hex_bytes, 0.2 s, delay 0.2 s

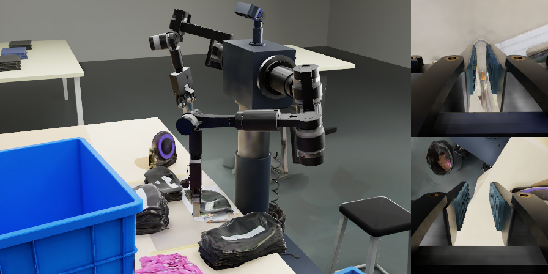R -74 635 2057, 18 97 16, -62 24 -75, 23. L -32 823 1485, 0 100 0, 2 0 100, 11. Camera 872, 0 34 94, 100 0 0

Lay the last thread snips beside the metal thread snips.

800800800800800800B167FC7F8800800800800FFF
